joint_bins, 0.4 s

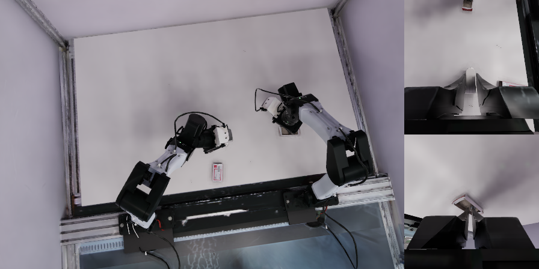R joints 10 103 60 -48 0 -38, 269 -283 20, -1 0 -100, 73 -68 -1, 6. L joints -37 104 46 12 43 34, 255 -12 40, 0 -86 -51, -100 -2 2, 22. Camera 61 96 1163, 20 -3 -98, -14 -99 0

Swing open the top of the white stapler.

127 130 130 127 129 135 15 128 128 128 129 129 128 0
